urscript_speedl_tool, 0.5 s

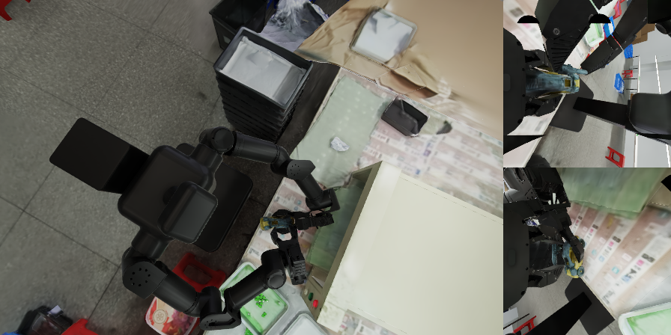R 139 1126 -68, -7 87 49, -99 1 -16, 58. L 117 1217 -41, -80 59 -10, -12 0 99, 59. Camera 1249, 0 98 19, 100 0 0

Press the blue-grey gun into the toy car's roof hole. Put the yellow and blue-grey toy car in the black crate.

speedl(in_tool([-0.014, 0.000, 0.031, -0.01, -0.07, 0.05]), a=5) # right
rq_move(161) # right
speedl(in_tool([0.002, -0.001, 0.000, 0.00, 0.01, 0.00]), a=5) # left
rq_move(173) # left
